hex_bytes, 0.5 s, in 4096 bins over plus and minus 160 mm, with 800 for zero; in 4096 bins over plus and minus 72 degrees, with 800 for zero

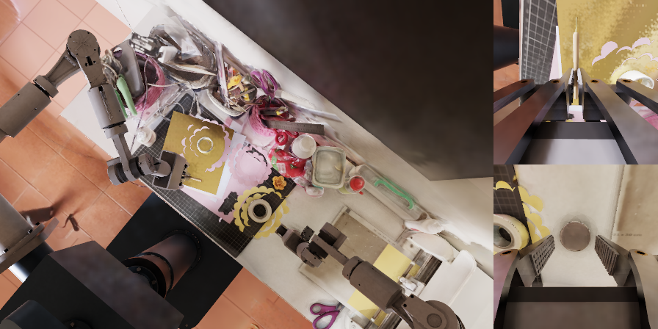R 140 1192 -140, 0 100 0, 78 0 -62, 60. L -188 1196 52, 11 99 -4, 26 1 96, 5. Camera 1247, 0 100 7, 100 0 0

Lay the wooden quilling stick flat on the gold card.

80080080080080080040F8368098FA800800800FFF
